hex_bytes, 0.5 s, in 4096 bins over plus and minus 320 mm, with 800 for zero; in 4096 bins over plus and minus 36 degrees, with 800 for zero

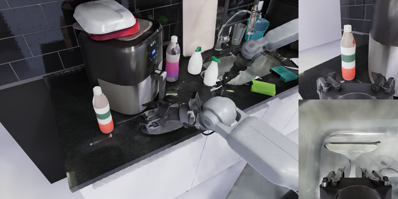R 462 783 981, -16 94 29, 89 1 45, 36. L -47 532 495, -88 33 34, 36 0 93, 87. Camera 842, -1 68 73, 100 2 0

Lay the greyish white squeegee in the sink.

7D07FE874800800800FFF8227B28638447D57E5037
